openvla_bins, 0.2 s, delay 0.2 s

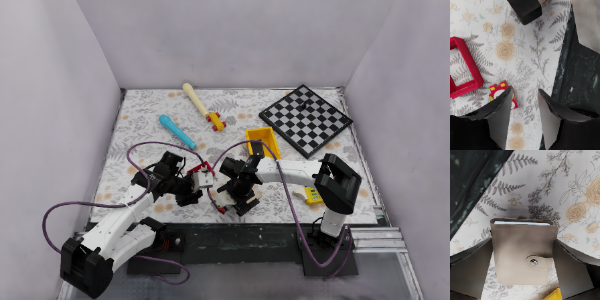R 55 195 950, -26 69 68, -66 -64 40, 75. L -102 165 891, 66 30 69, 17 83 -52, 35. Camera 953, -1 -53 -85

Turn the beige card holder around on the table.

126 131 128 128 112 104 179 128 128 128 128 128 128 95
